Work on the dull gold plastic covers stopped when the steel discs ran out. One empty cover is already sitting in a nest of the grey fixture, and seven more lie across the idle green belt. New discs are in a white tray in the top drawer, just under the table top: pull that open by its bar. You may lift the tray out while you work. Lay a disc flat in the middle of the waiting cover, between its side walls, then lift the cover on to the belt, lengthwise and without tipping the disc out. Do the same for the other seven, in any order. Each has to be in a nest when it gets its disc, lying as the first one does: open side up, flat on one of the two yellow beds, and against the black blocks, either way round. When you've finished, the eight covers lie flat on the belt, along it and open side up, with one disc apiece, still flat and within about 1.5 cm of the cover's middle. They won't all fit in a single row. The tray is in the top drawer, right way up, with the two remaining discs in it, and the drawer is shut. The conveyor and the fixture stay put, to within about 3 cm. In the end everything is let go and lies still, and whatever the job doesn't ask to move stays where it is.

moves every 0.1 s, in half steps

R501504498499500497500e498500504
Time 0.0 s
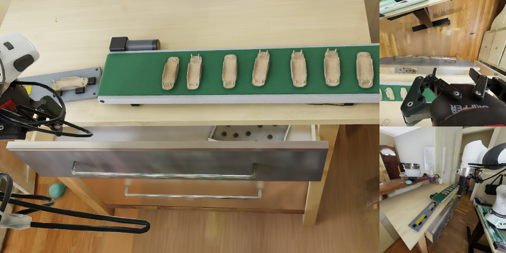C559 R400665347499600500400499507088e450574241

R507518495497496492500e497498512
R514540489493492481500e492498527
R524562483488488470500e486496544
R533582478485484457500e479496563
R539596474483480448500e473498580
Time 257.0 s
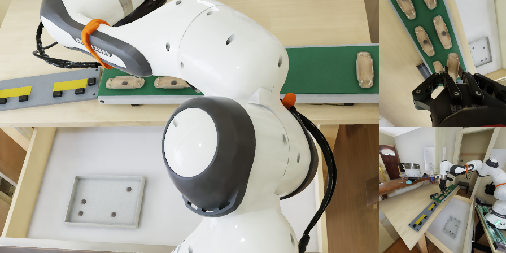C559 R430687404499600501452501412033e497611304

R323500537497434496490
R321500536497434496490
R321502536495434496490
R339520536495440497490
R357540534495448497490
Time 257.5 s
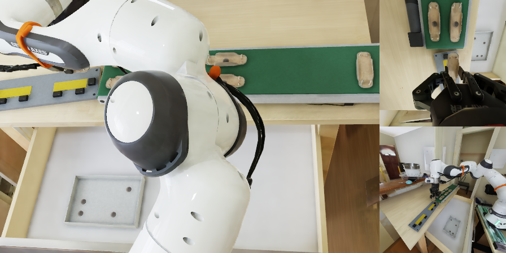C559 R394688408499600503489503401033e479616318

R410570530495464497490
R455592525493476497490
R488586521494486499490
R501570521495490502490
R502538519496492503490
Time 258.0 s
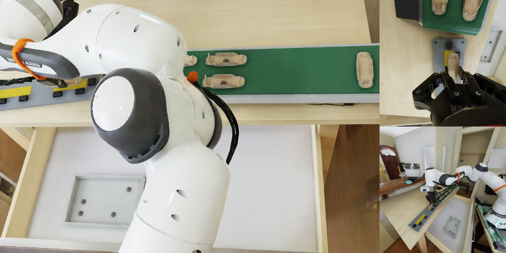C559 R386703409500600500499500400033e471624325

R500514518499494502490
R497498516502494501490
R497494516502494501490
R498494514503494499490
R499494515501494498490
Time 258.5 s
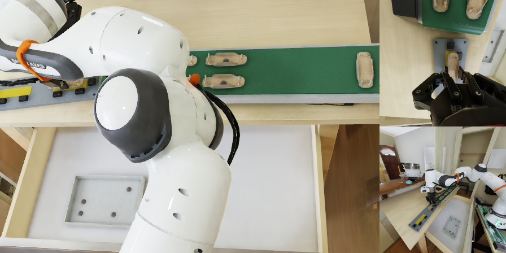C559 R386704410499600500500500400033e471626326

R500494513
R499496511
R500498504
hold
R502498496
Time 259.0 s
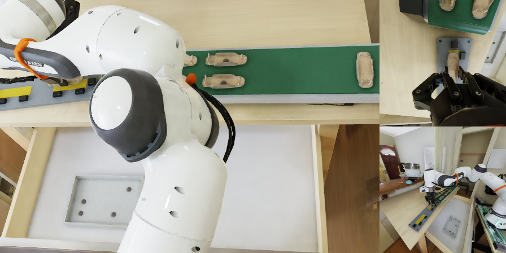C559 R385704412499600500502500400033e469626326

R504498495
R505498494
R505498494
R503498493
R503498495
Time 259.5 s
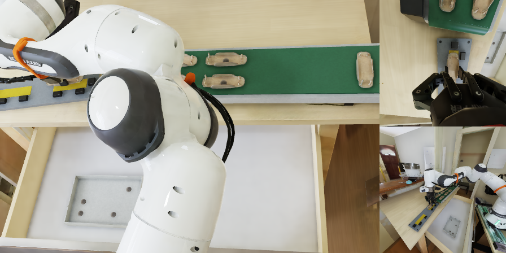C559 R385704412500600500502500400033e469625326

R503500495
R503500495
R502502496
R502502496
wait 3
R502514496
R504528495
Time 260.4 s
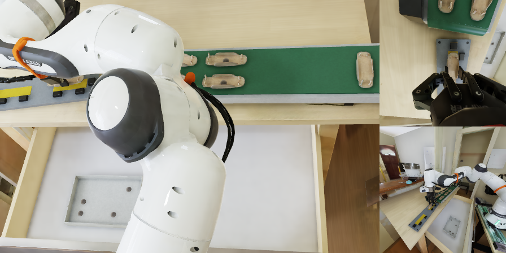C559 R386704411501600499502499400033e469625326

R504536497
R501538498
R500524500
R499510497504500506490
R497508496504500506490
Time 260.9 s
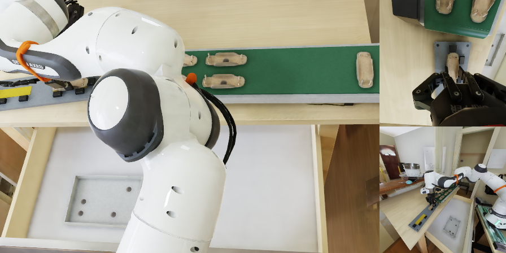C559 R388708410502600499502498400033e469626326

R497508496504500506490
R499508497
R499508497
R499508497
R499508497
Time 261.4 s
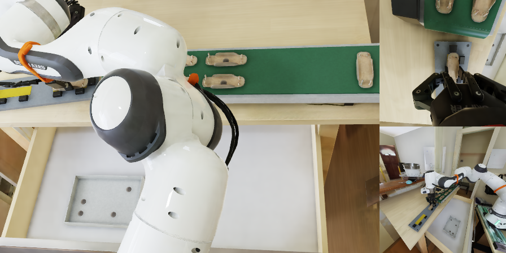C559 R387708410501600499502499400033e470626326

R499508497
R499506497
R499506497
R499506497
R499506497
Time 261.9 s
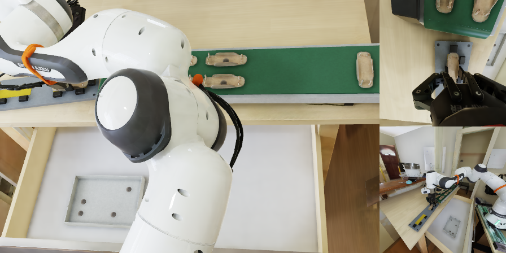C559 R387708410500600501503501400033e472626325

R499506497
R499504497
hold
hold
hold
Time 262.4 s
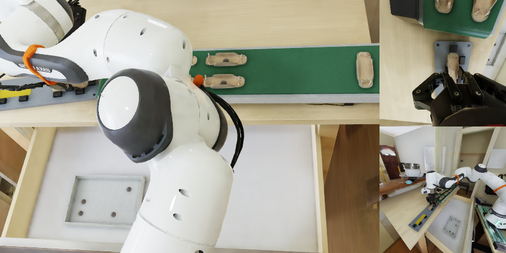C559 R388708410499600501502501400033e472626325

hold
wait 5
R498502499498500499516
R498502499498500499516
R498502499498500499516
R496498505500500500508
